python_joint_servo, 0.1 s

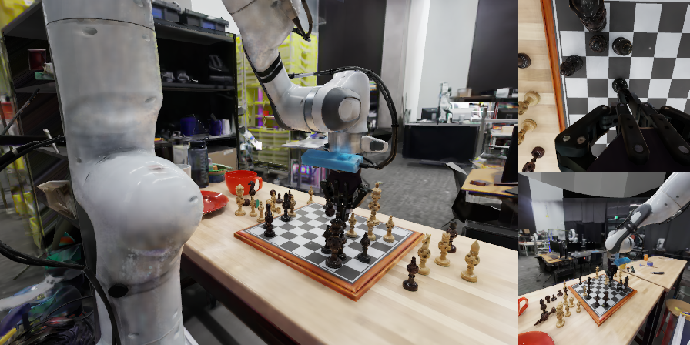R joints 0 -3 -3 -137 0 136 -4, 488 -29 91, 1 0 -100, -1 100 0, 9. Camera -113 -379 365, 65 72 -23, 74 -67 -1
arm.servo_j([-0.006, -0.047, -0.054, -2.399, 0.003, 2.370, -0.073])
arm.gripper.move(0.009)

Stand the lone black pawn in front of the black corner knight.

arm.servo_j([-0.006, -0.068, -0.054, -2.383, 0.003, 2.331, -0.080])
arm.gripper.move(0.000)
